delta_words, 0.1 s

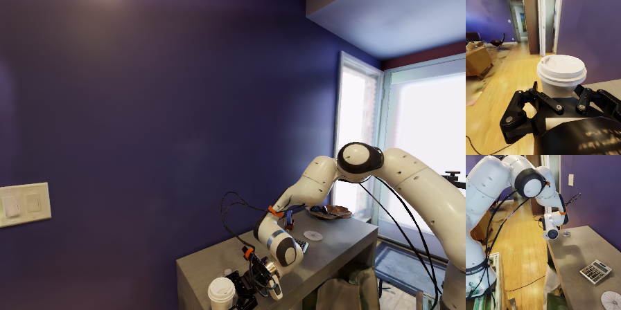R -46 579 562, -87 30 -40, -41 2 91, 88. Camera 636, 0 13 99, 100 1 0

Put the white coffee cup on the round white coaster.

R left 5 down 15 away 3 tipaway 1
